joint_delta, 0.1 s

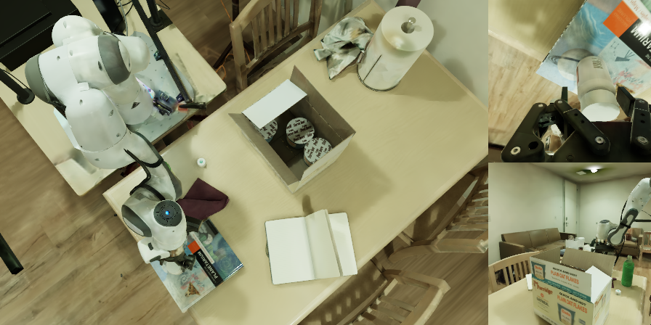R joints -28 21 6 -128 -43 160 74, 558 -225 91, 19 -29 -94, 83 55 -1, 69. Camera 737 -87 1401, -22 18 -96, 64 77 0

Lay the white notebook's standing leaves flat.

R493490508495514498487508
